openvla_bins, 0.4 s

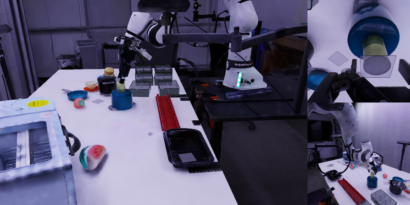R -166 -111 1298, -32 91 28, 25 36 -90, 71. Camera 534, 0 -92 -38

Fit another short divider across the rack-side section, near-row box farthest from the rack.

137 129 131 114 108 176 204
